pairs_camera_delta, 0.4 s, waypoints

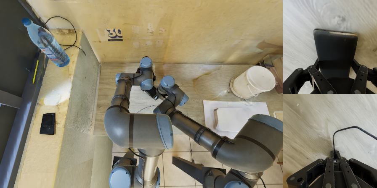R 136 21 1034, -5 31 95, -70 67 -26, 10. L 60 -53 1057, 9 45 89, 71 -65 26, 80. Camera 991, 3 -34 -94

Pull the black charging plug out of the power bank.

R: position x=+3 y=+2 z=-2 rotation rx=+0.1 ry=-0.2 rz=+0.1 grip=-10 | L: position x=+0 y=+0 z=+0 rotation rx=-0.1 ry=+0.0 rz=+0.0 grip=-40
